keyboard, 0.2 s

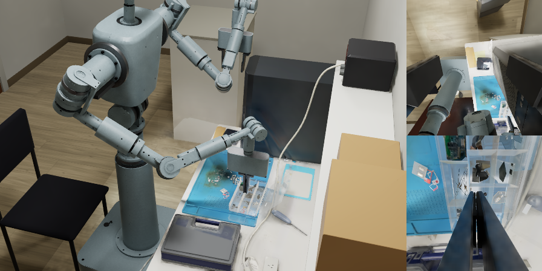R 170 1249 1453, 0 100 -1, 94 0 -33, 1. L 139 1002 2033, -3 100 -1, 93 3 -37, 88. Camera 1315, 0 56 83, 100 0 0

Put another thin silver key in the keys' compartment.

R> d4 f11 s7 x1 L> x1
